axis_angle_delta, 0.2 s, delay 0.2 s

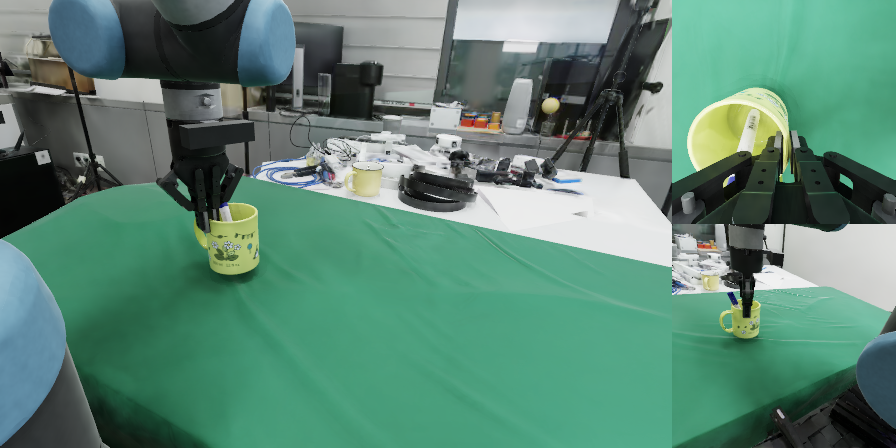R 367 181 114, 0 -1 -100, -93 36 0, 6. Camera -22 -206 352, 83 36 -42, 41 -91 4

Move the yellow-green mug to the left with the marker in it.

position: 0.0 0.0 -1.7; rotation: -0.48 0.35 -0.80 0.1; gripper: 0.0
